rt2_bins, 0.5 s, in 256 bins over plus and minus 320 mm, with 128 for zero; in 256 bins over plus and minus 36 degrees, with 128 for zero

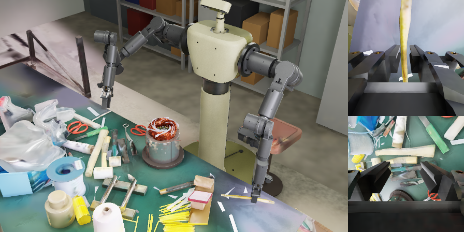R 502 -304 193, 42 20 -88, -71 -53 -46, 53. L 421 527 74, 7 -1 -100, 84 55 6, 16. Camera 1495 1055 1265, -61 -55 -56, -67 74 0

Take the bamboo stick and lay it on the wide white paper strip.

0 136 134 135 141 117 95 104 131 130 139 126 116 124 223
